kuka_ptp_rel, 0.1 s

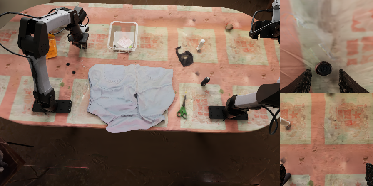R joints -14 77 99 -84 -6 -12, 275 -514 306, 47 -1 -88, -1 -100 1, 94. L joints -16 122 89 -59 1 -11, 375 356 17, -3 -1 -100, -10 -100 1, 35. Camera -266 -6 962, 35 1 -94, 4 -100 0

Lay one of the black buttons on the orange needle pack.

L: PTP_REL {A1 0.02, A2 0.05, A3 0.01, A4 0.05, A5 0.00, A6 0.01}
L: GRIP(36.0)
